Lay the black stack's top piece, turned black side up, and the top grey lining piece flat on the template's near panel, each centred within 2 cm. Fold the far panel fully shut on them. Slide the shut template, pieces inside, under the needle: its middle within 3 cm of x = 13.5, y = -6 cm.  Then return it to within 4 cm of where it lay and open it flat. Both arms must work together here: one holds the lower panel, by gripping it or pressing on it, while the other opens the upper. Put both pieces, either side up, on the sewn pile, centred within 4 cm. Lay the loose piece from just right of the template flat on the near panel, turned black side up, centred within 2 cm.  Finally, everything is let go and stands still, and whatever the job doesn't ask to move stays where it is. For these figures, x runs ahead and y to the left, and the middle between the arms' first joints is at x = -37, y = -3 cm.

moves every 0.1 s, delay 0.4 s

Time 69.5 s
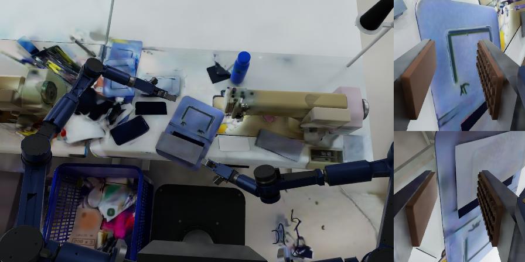C575 R509781292444572541435431532030 L476776359580559486550423459029

hold
hold
R500501500
R501504500500501501500
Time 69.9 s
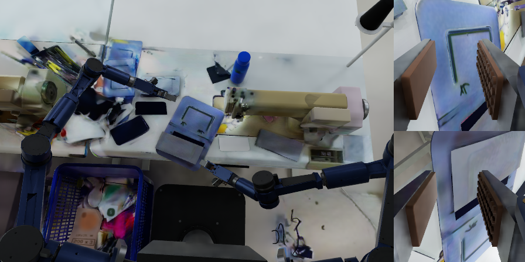C575 R508780291444570543437430532030 L476776359580559486550423459029

R501507499501502502500
R502510498502502503500
R501512495502502505500
R501512494502503506500
R501511493503504506500
R499508491503504507500
R498506488502503507500
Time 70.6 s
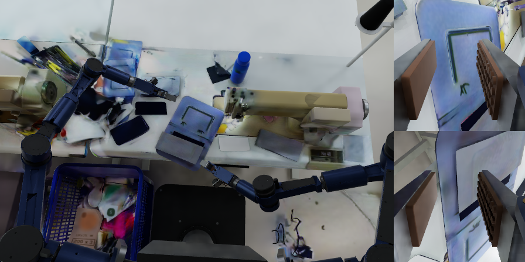C575 R508783291442567546440426532030 L476776359580559486550423459029

R498503488502503508500
R498500489502504508500
R499498490502504507500
R498497490501502506500
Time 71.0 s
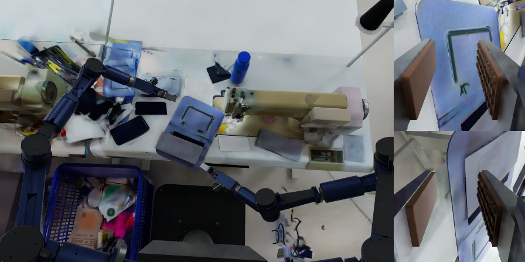C575 R508787288438559552450419531030 L476776359580559486550423459029

R499498492501502505500
R499498496501501503500
R500500498
hold
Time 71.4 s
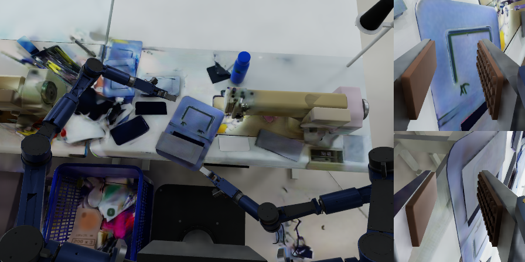C575 R507786284435550558461413531030 L476776359580559486550423459029

hold
hold
hold
R500505500 L499500496500500498508
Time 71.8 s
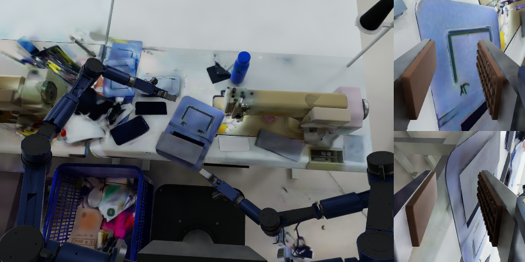C575 R507785283434547559465412530030 L476776359580559486550423459029

R500510500 L497500492500500496507
R500512499 L495501491499500496510
R500511500 L495501491499500496506
R500507500 L498501494500500497505
R498506501500500500496 L497501495500499498506
R496506503 L497500494499499497506
R496505503 L497500495
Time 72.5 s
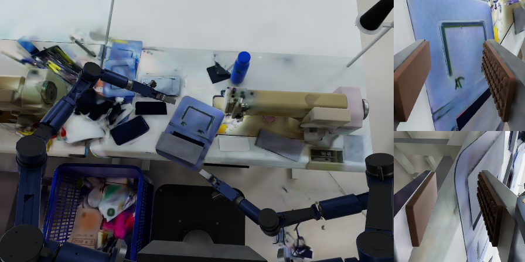C575 R507788282434546559465411530030 L475776356583554485545420460038

R496503503 L499500498
R496502504
R496501504
R496501504
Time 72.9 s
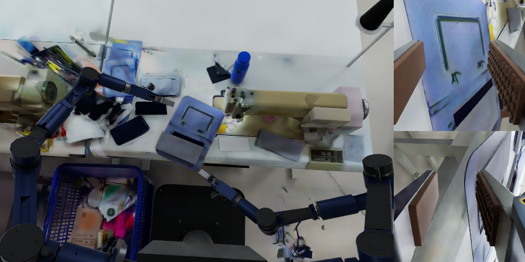C575 R506791283434547559465411530028 L474776354585551485542418461045

R497500502
R498500502
R497500502
R497500503
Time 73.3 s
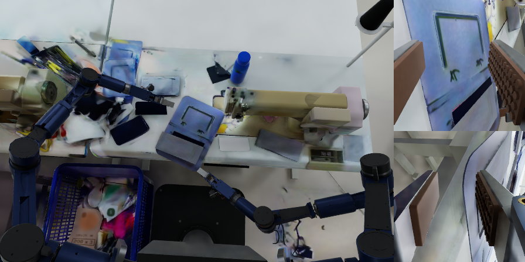C575 R504792285434546559465411530027 L474776353585551485542418461045

R497500502
R498501502
R498501502
R498500502
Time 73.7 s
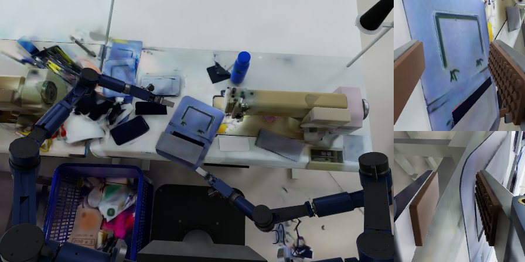C575 R503792285433546559465411530027 L474776353585551485542418461045

hold
R499500501
R499500501
R498500502
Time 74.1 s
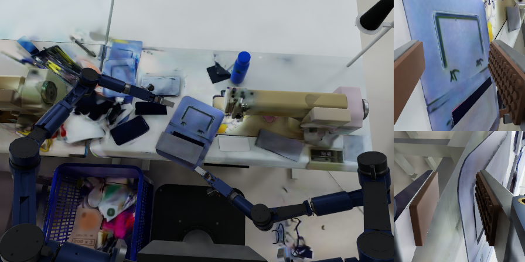C575 R502792286434546559465411530027 L474776353585551485542418461045

R498501502
R498500502
R498500501
R498500501
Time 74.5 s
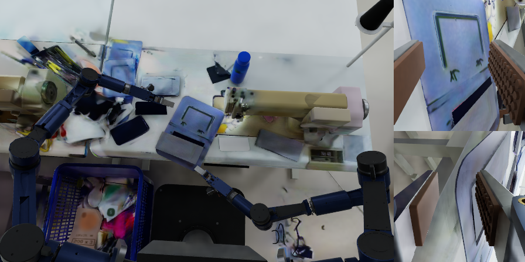C575 R501792287434546559465411530027 L474776353585551485542418461045

R498500502
R498501502
R499500501500500500495
R500500500500500500495
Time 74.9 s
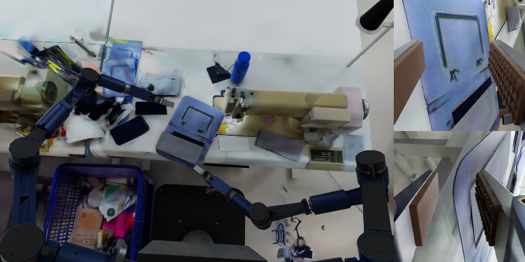C575 R501792287433546559465411530027 L474776353585551485542418461045

R500500500500500500492
R500500500500500500492
R500500500500500500492
R501500500500501500492
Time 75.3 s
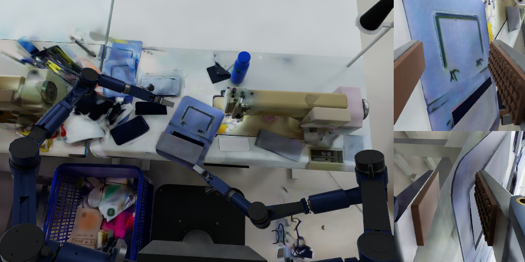C575 R500792288434546559465411530025 L474776353585551485542418461045

R500500500500500500494
R499500500500500500495
R500500501500500500495
R500500500500500500495
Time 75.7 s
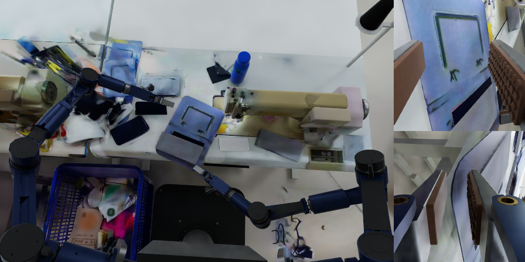C575 R500792288434546559465411530014 L474776353585551485542418461045

R501500500500500500495
R500500500500500500506
hold
hold
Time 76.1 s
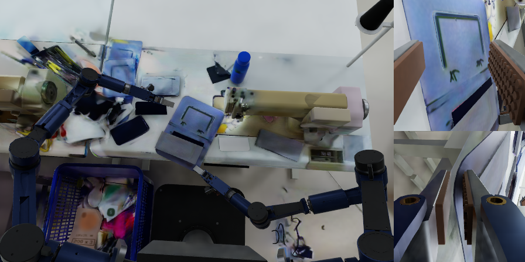C575 R500792288433546559465411530008 L474776353585551485542418461045

hold
hold
R498501497
R495501495501500500500
